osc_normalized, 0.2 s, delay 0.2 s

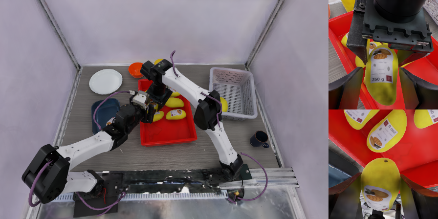R 342 14 146, 10 7 -99, -58 -80 -12, 55. L 312 40 182, 79 -55 -26, -56 -83 4, 58. Camera -162 21 923, 52 -6 -85, -11 -99 0

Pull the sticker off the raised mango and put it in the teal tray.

[0.000, 0.007, -0.002, -0.001, -0.003, 0.005, 0.66, 0.000, 0.000, 0.000, 0.006, -0.003, -0.001, 0.95]
